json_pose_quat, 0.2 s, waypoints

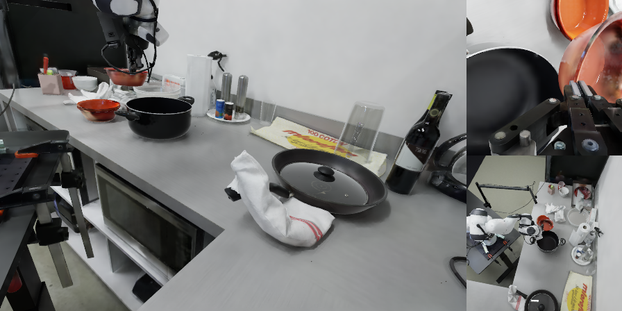R 382 417 227, -12 55 -83, -15 81 56, 4. Camera 332 -534 360, 42 80 -43, 90 -41 12
{"arm": {"position": [0.382, 0.417, 0.227], "rotation": [0.036, 0.089, -0.951, -0.292], "gripper": 0.004}}

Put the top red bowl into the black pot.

{"arm": {"position": [0.432, 0.377, 0.235], "rotation": [0.033, 0.107, -0.949, -0.296], "gripper": 0.000}}
